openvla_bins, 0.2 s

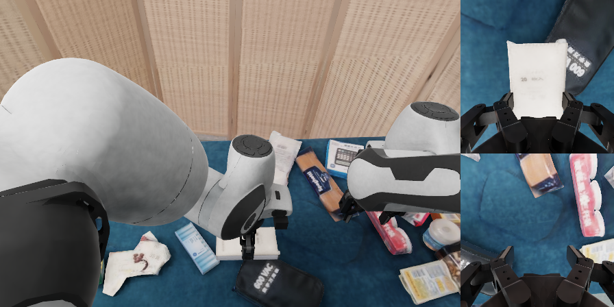R 321 156 712, -1 69 73, 100 5 -3, 77. L 38 216 734, 0 70 71, 1 71 -70, 66. Camera 784, 1 -68 -73

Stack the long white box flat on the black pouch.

128 128 128 128 128 128 230 157 144 114 127 156 158 168
